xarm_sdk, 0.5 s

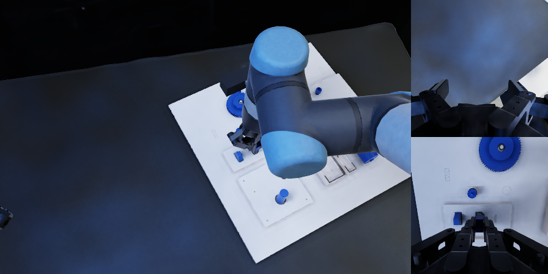R 445 -168 51, 0 0 -100, 26 -97 0, 11. L 334 241 304, -1 -1 -100, -68 -73 1, 85. Camera 148 -1 748, 43 -9 -90, -21 -98 0
right.set_servo_cartesian([444.8, -167.6, 50.6, 179.9, 0.1, 15.1])
right.set_gripper_position(114)
left.set_servo_cartesian([334.3, 241.4, 304.2, 179.3, 0.2, -43.1])
left.set_gripper_position(850)

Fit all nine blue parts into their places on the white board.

right.set_servo_cartesian([445.0, -167.6, 45.9, 180.0, 0.2, 15.0])
right.set_gripper_position(0)
